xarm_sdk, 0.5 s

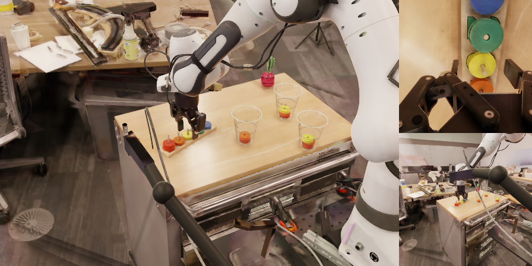R 615 201 27, -1 0 -100, -93 -36 1, 64. Camera -492 669 913, 73 -34 -59, -42 -91 0
arm.set_servo_cartesian([614.6, 200.7, 26.6, 179.6, 0.0, -69.1])
arm.set_gripper_position(629)

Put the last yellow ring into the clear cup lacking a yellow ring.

arm.set_gripper_position(277)
